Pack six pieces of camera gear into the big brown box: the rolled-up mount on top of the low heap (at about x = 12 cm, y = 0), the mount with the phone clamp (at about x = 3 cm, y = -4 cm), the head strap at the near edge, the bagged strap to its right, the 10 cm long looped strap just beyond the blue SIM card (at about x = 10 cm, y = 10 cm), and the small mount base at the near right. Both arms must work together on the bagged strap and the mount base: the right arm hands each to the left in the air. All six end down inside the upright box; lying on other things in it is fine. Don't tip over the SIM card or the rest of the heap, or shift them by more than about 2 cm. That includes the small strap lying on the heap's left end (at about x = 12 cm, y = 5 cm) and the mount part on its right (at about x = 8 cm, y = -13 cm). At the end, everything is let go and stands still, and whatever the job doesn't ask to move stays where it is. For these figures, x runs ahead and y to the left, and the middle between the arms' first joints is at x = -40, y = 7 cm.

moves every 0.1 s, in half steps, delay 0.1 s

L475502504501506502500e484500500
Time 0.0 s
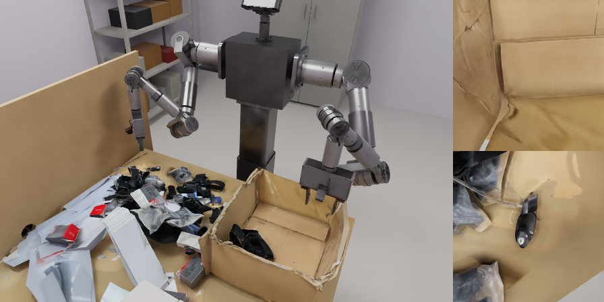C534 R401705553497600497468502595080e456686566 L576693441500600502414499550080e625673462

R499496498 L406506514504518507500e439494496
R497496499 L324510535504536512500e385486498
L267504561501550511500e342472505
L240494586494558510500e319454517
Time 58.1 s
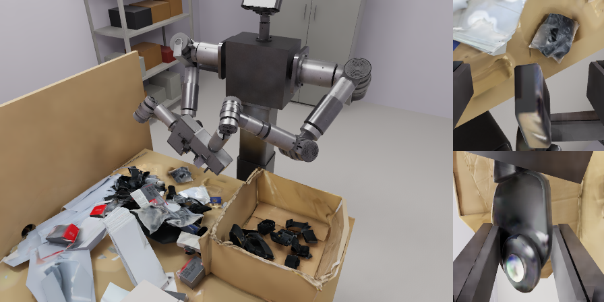C534 R480682495570553452453585525021e460697578 L474685489467582547432445548047e566659476

L500500500500500500487
L500500500500500500487
L499500498500500500487
L500500500500500500487
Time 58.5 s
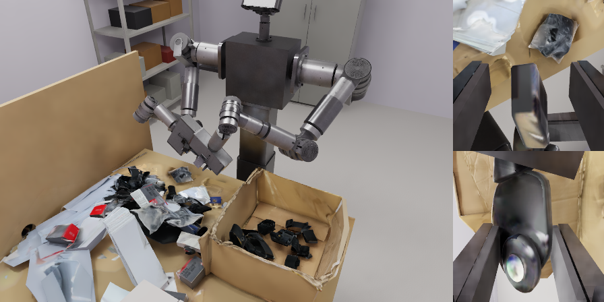C534 R480682495570553452453585525021e460697578 L474685489467582547432445548030e566659476

L502500499500500500487
L500500500500500500487
L500500500500500500490
L500500500500500500492
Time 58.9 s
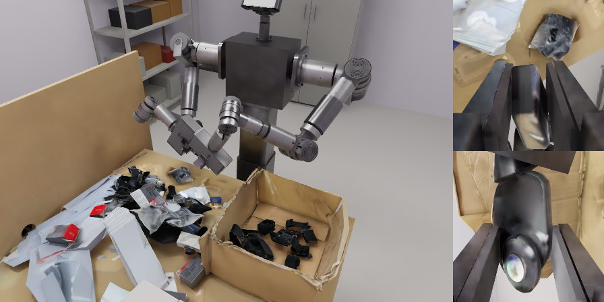C534 R480682495570553452453585525021e460697578 L474685489467582547432445548012e566659476

L500500500500500500493
L500500500500500500494
L500500500500500500495
L500500500500500500495
L500500500500500500504
hold
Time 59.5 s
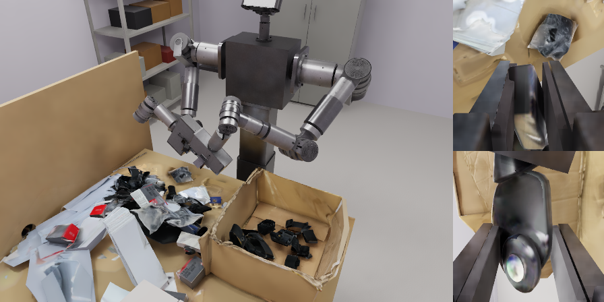C534 R480682495570553452454585525021e460697578 L474685489467582547432445548010e566659476

hold
hold
R500500500500500500540
R500500500500500500540
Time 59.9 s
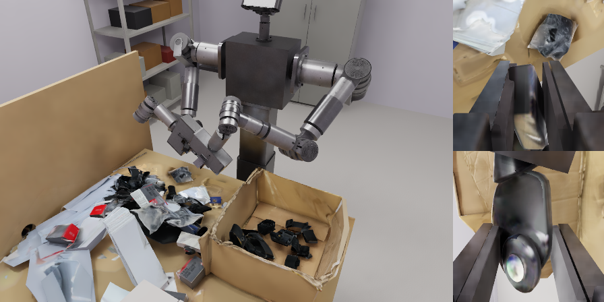C534 R480682495570553452454585525030e460697578 L474685489467582547432445548010e566659476

R500500500500500500540
R500500500500500500519
R500500500500500500505
hold
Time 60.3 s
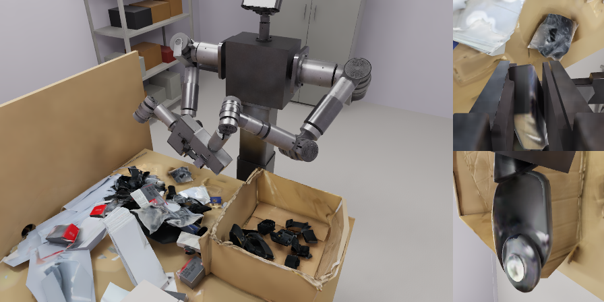C534 R480682495570553452454585525079e460697578 L474685489467582547432445548010e566659476

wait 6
L527508483497498495500e515506490
L600528437495492482500e556522468
L684546391488484468500e603538447
L745554369483480459500e640544439
